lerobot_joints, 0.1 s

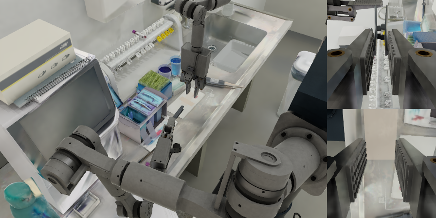R joints -5 82 28 -79 82 97 -11, 378 -51 217, 0 -1 -100, 100 5 0, 25. L joints 4 65 71 -111 81 95 -70, 359 118 204, 37 -93 -1, 0 1 -100, 12. Camera 15 649 961, 39 -55 -73, -82 -58 0
{"right_j1.pos": -4.6, "right_j2.pos": 82.0, "right_j3.pos": 27.9, "right_j4.pos": -78.7, "right_j5.pos": 82.2, "right_j6.pos": 97.0, "right_j7.pos": -11.2, "right_grip.pos": 31, "left_j1.pos": 3.8, "left_j2.pos": 65.1, "left_j3.pos": 71.4, "left_j4.pos": -110.8, "left_j5.pos": 81.3, "left_j6.pos": 94.5, "left_j7.pos": -69.7, "left_grip.pos": 15}

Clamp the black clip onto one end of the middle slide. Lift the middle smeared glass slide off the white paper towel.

{"right_j1.pos": -4.6, "right_j2.pos": 82.0, "right_j3.pos": 27.9, "right_j4.pos": -78.7, "right_j5.pos": 82.2, "right_j6.pos": 97.0, "right_j7.pos": -11.2, "right_grip.pos": 25, "left_j1.pos": 3.2, "left_j2.pos": 65.1, "left_j3.pos": 71.0, "left_j4.pos": -110.3, "left_j5.pos": 80.7, "left_j6.pos": 93.9, "left_j7.pos": -70.5, "left_grip.pos": 15}
